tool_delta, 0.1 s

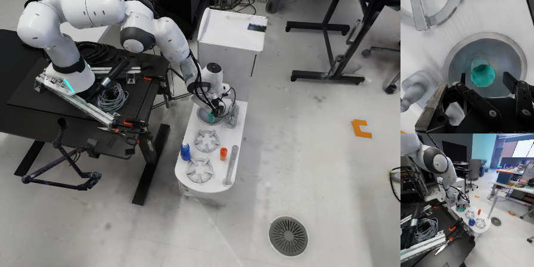R 66 1245 897, 0 100 0, -75 0 66, 70. Camera 1266, 0 85 52, 100 0 0

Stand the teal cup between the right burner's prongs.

R496499527500500499499
